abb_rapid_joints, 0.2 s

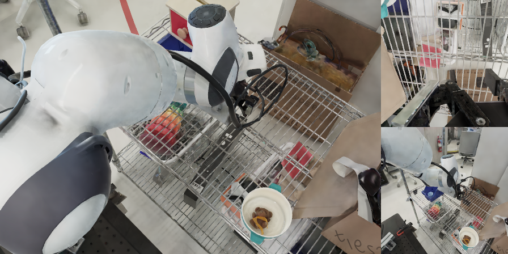R joints 0 38 6 -99 -28 147 21, 720 47 150, 23 -16 -96, -6 98 -18, 48. Camera 285 -218 925, 34 35 -87, 71 -70 0
MoveAbsJ [0.2,38.1,6.0,-99.1,-27.6,146.9,21.3], vmax, fine, tool0;
g_MoveTo 47.5;

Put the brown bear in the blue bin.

MoveAbsJ [-7.8,37.9,4.7,-102.4,-18.3,142.3,2.3], vmax, fine, tool0;
g_MoveTo 48.0;
